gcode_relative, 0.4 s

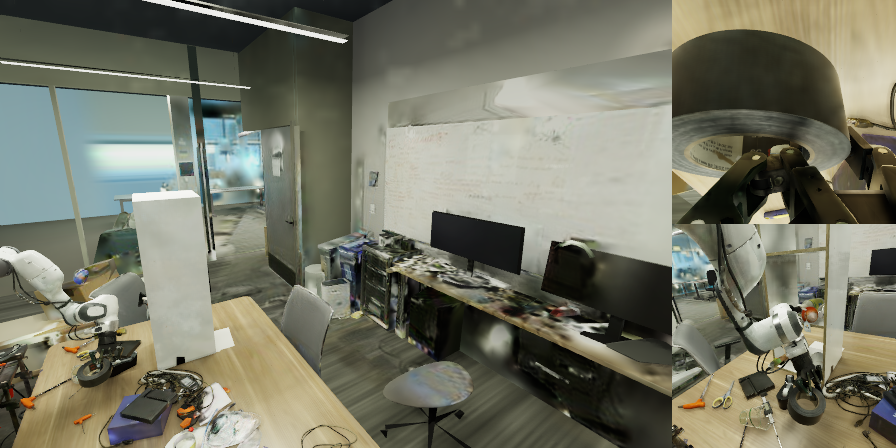R 573 -144 131, -12 -47 -87, 98 -18 -4, 31. Camera 850 -1805 1152, 50 83 -24, 86 -51 0

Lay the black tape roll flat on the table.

G91 G1 X-2.1 Y-5.3 Z-57.6 A-0.6 B-0.1 C-3.0 S0.0
